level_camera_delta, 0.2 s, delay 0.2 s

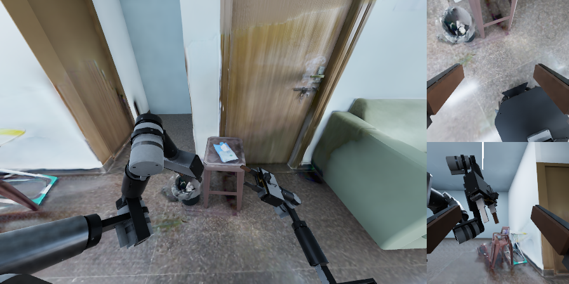R 122 436 391, -84 -54 1, 1 0 100, 74. L -89 422 373, 17 93 33, 91 -2 -41, 74. Base. Camera 1239, 0 58 82, 100 1 0

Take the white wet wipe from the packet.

R500500500500500500500 L500500500500500500500 B518491501
